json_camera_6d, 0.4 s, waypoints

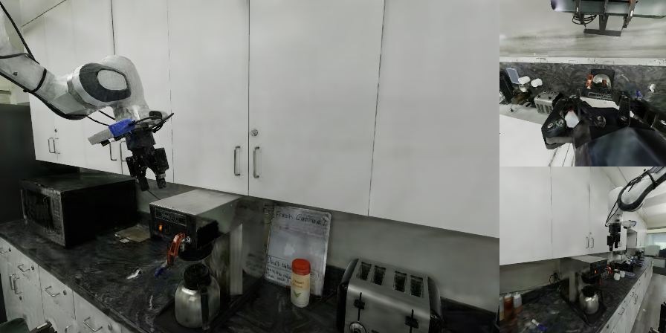R -264 59 676, 23 97 10, -82 14 56, 75. Camera 688, 1 -99 -14
{"arm": {"position": [-0.264, 0.059, 0.676], "rotation": [-0.524, 0.209, -0.826, -0.820, 0.140, 0.555], "gripper": 0.075}}

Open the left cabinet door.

{"arm": {"position": [-0.198, 0.014, 0.730], "rotation": [-0.552, 0.381, -0.742, -0.786, 0.062, 0.616], "gripper": 0.062}}
